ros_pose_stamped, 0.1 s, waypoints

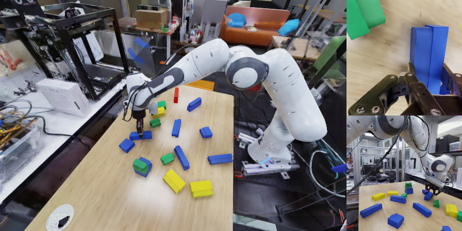R 697 37 27, -10 34 -94, -28 89 35, 39. Camera 452 489 696, 10 -69 -72, -98 -18 4
pose: {position: {x: 0.6974, y: 0.0365, z: 0.0274}, orientation: {x: 0.150, y: -0.972, z: -0.177, w: 0.026}}
gripper: {position: 0.0387}

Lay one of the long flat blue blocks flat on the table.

pose: {position: {x: 0.6966, y: 0.0369, z: 0.0721}, orientation: {x: 0.151, y: -0.971, z: -0.181, w: 0.029}}
gripper: {position: 0.0000}
